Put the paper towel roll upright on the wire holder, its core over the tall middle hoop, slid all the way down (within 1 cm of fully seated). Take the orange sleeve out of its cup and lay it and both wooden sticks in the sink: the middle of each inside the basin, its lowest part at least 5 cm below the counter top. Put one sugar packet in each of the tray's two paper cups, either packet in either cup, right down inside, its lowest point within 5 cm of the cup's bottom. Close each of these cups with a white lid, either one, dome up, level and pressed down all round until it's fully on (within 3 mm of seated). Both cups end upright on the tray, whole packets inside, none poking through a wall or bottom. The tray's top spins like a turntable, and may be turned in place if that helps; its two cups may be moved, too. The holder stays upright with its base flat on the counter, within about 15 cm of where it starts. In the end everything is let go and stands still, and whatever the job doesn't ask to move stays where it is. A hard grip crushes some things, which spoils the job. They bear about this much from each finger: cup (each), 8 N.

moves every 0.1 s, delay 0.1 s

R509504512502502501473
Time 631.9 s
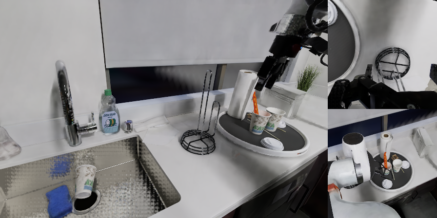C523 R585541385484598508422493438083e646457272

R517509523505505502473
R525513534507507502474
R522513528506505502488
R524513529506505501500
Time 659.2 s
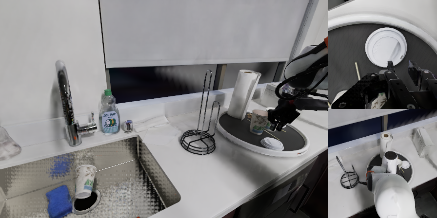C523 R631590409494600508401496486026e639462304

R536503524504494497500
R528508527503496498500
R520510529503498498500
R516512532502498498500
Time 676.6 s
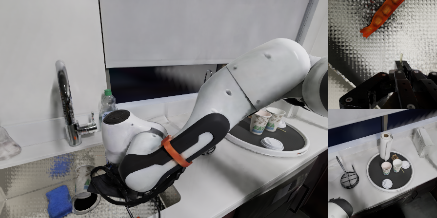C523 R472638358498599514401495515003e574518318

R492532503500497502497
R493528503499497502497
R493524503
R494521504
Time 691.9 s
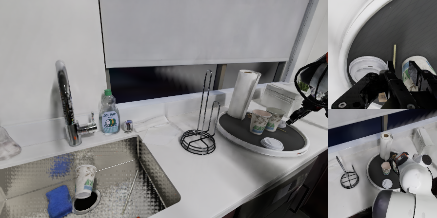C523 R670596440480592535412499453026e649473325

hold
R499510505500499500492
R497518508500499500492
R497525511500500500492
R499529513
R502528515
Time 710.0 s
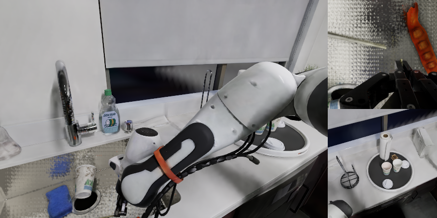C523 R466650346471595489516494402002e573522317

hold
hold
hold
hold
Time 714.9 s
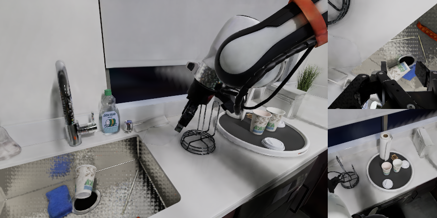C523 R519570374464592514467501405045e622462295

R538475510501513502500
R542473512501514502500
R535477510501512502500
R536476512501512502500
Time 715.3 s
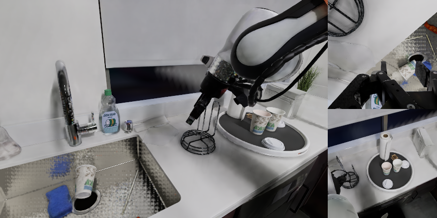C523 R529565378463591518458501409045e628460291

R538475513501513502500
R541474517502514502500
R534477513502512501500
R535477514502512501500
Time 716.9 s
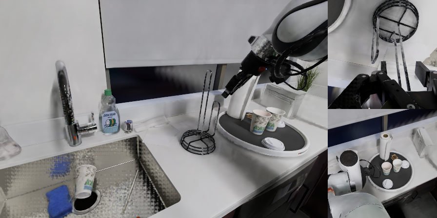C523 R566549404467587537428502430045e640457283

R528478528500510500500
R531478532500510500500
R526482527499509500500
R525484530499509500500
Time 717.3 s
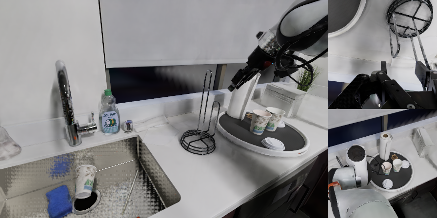C523 R574544412469586541423502436045e641457284

R524485534499509500500
R526486540499510500500
R521489534498509499500
R521489537498509499500
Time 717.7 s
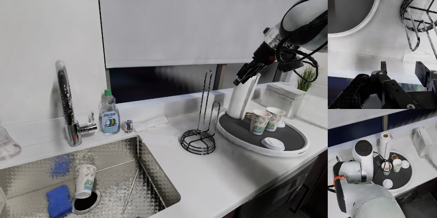C523 R581541420470585544419502441045e641458286

R521489539498510500500
R525487543499511500500
R520489536499509500500
R521489537498509500500
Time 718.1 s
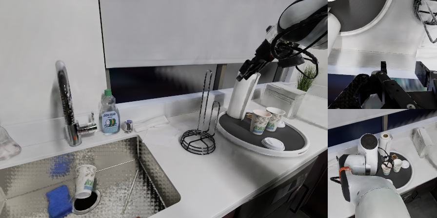C523 R587539428473584546416502446045e639458290

R522488539498510501500
R525486543498511501500
R520488536498509501500
R520488537498510502500
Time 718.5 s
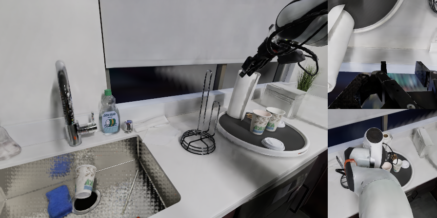C523 R596536439476584549412503453045e638459295

R520488539499510502500
R523486543499511502500
R519488536498509502500
R519488537498509502500
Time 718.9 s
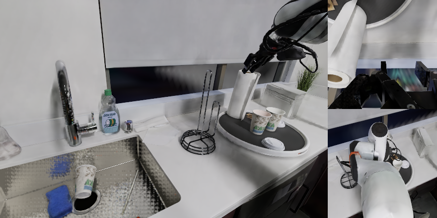C523 R602533449479583552409502459045e636461301

R520488539498510502500
R524486543499511503500
R519488537499510502500
R518490540499510502500
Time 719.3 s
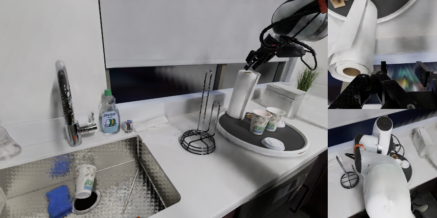C523 R609531458482582554406501466045e635463307

R516491543499510502500
R516491546499511503500
R514492541499509502500
R508496539498507502500
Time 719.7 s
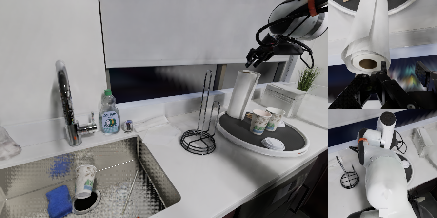C523 R613530467484582556404500472045e634466314

R502498535498505501500
R499499532498504501500
R498499529498504501500
R498498525498503501500
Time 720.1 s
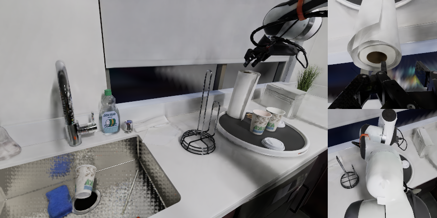C523 R615531476485582556403500474045e632471322

R499497521499503501500
R499496518499503501500
R498496516499503501500
R498495515498503501500
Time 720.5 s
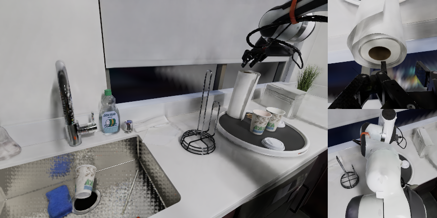C523 R615532481486582556403500475045e631474326

R498495515498503501500
R498495513498503502500
R498495511499503502500
R498495508499503501500
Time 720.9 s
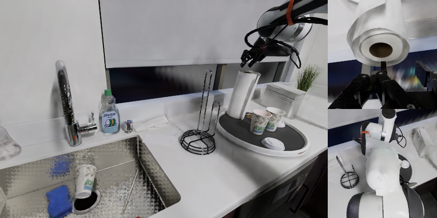C523 R615532483486582556403500475045e630476328

R498495506498502501500
R498494505498502501500
R498494504498502501500
R499495504
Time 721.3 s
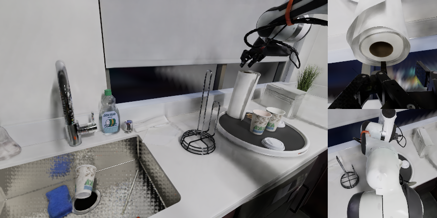C523 R614532484485582555403499475045e630477329

R499497503
R500499502
hold
hold
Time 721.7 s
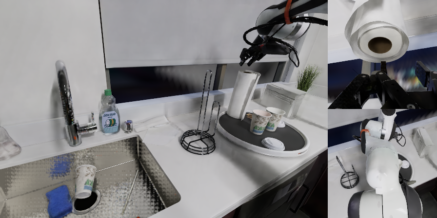C523 R614531485485582555403498477045e630477330

hold
hold
hold
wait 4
R500511499
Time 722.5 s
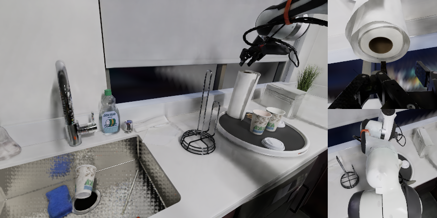C523 R614531485486582555403499477045e630478330

R499521500
R499525500
R499526501
R499523502
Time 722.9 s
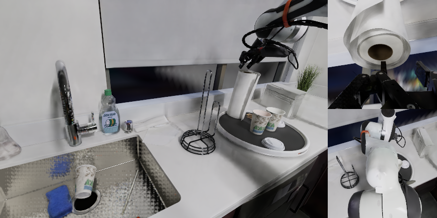C523 R614536484486584553403499477045e630478331

R500519502
R500516502
R500514501
R500509501503500501500
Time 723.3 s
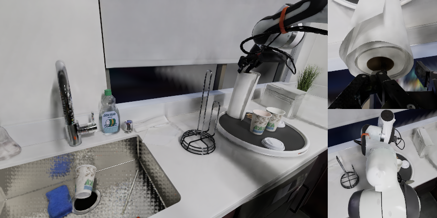C523 R614541484487584553403499477045e629479332

R500509501503500501500
R499509501
R499511501
R499511501
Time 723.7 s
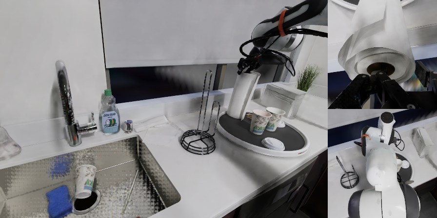C523 R614543484487583554403499477045e629479332

R499509501
R500506501
R500504501
R500502501
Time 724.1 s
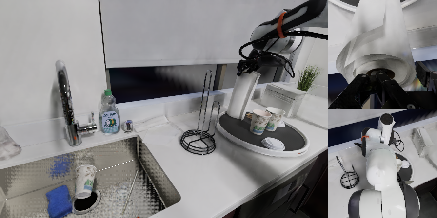C523 R614545484487584554403499478045e629480332

R499502501
R499502501
R499502501
R499502500
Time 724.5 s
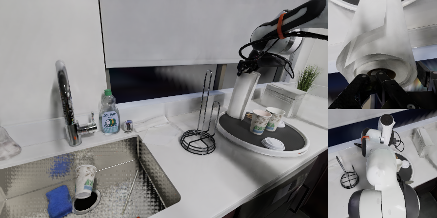C523 R614545485487583555402499478045e629480332

hold
hold
hold
hold
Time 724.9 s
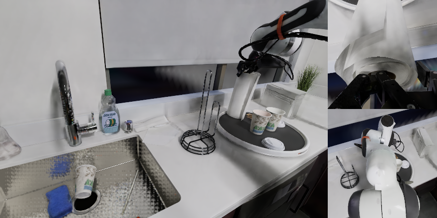C523 R614546485486582555403499478045e629480332

hold
R500499499500500500460
R500499499500500500460
R500499499500500500460
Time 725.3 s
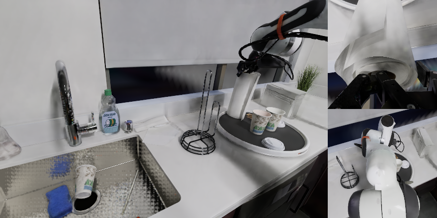C523 R614546485486582555403499477030e629480332

R500499499500500500470
R500499499499500500481
R500499499499500500481
R500499499499500500481
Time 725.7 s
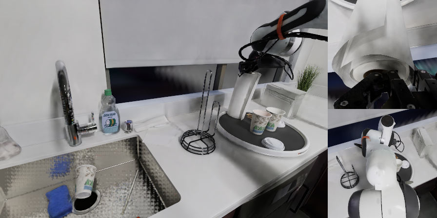C523 R614546485486582555403499477019e629480332

hold
hold
hold
hold
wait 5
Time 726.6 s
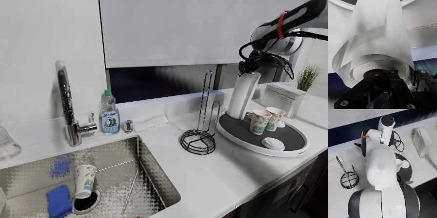C523 R614546485486583555403499477019e629479332

hold
R497476496
R494453491
R486438475500499499490
R479434460499499498490
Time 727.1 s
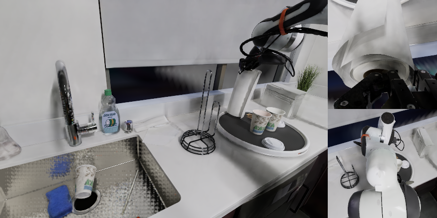C523 R612537483484582554403498475019e630477328

R474439448499499497490
R472446441498499497490
R472453439498500497490
R474456439498500497490
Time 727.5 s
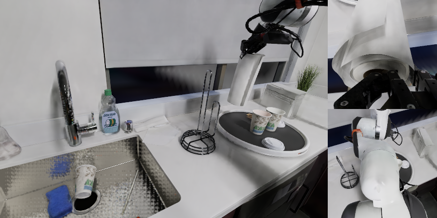C523 R602516469484583553404500472019e631469317

R475455442498500497490
R474453444499500497490
R473450449499500498490
R470449452500500498490
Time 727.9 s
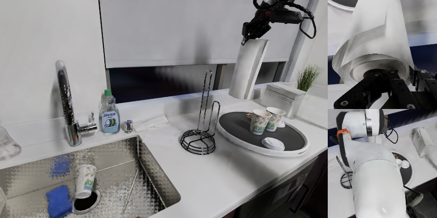C523 R593500453485585551405501470019e633463305

R468447457501499499490
R467444462
R466442466501500499490
R466440469501500499490
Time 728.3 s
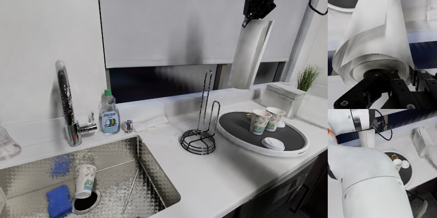C523 R582482438483585549406501466019e635460297

R464440471
R463440473502501498490
R462453478502501498490
R461464485
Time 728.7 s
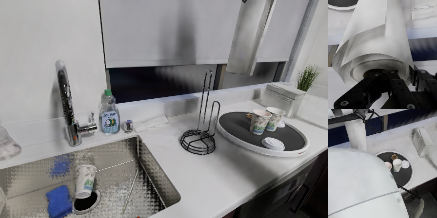C523 R572464425481585548407500463019e633460296

R460475492502501499490
R467486501502502499490
R464493503502502498490
R461497502502502498490
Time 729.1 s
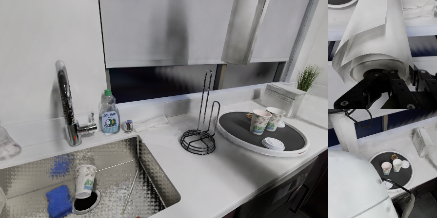C523 R562457418480585548408500461019e629461298

R455498499
R460498500502502499490
R463499501503502499490
R469500503503502499490
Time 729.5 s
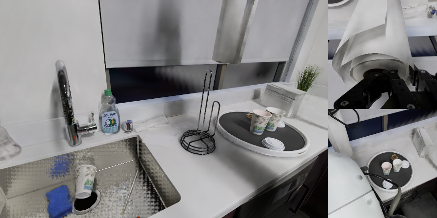C523 R551456415479586547409501459019e625462300

R472501504503502499490
R475501504502502500490
R478501505502502500490
R481501506502503499490
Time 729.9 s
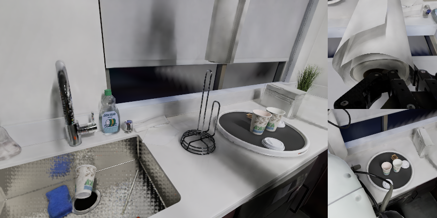C523 R545456413479586547410501457018e622463302

R483501507502503499490
R483501507503503499490
R483501507503503500490
R484502506503503500490
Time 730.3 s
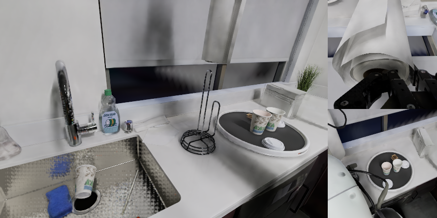C523 R542456412479586547410501457018e621464303

R486502507502503500490
R488501508502503500490
R490501509503503499490
R491501509503503499490
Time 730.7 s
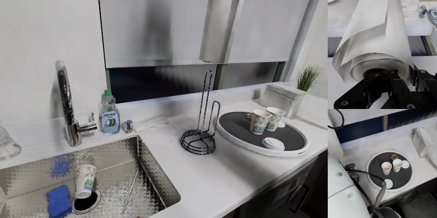C523 R540456411478586547410501457018e620465303

R492502509502503499490
R492502509502503500490
R492502509502503500490
R493502508502503500490
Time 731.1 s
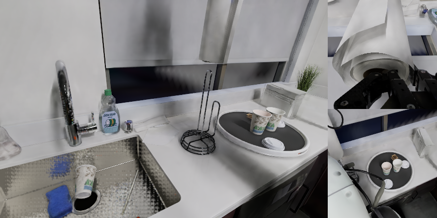C523 R539456412479586547409502458018e619465304

R494501506
R496499504
R499498502
R501498501
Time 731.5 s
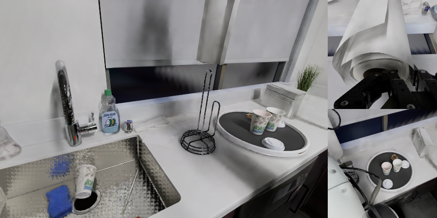C523 R538457413480585549409502459018e617466305

R501498500
hold
hold
hold
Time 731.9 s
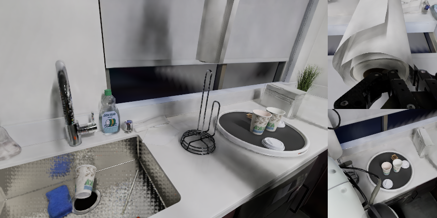C523 R537456414480585549409502459018e617466305

hold
R502501500
R502501500
R503507498
R504512496
R505517496
R507520494
R508515492
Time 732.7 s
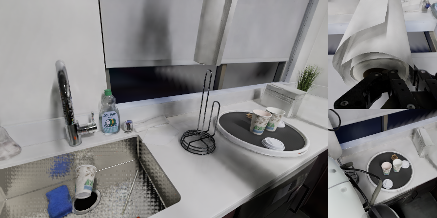C523 R537460415480584550409502459018e618465304

R508514492
R508512492
R507512493
R506512493
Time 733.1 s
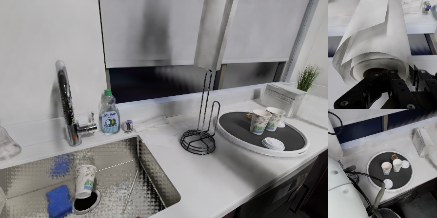C523 R537463414480585549409502459018e621464301

R506512494
R506512494
R506510494
R506507494
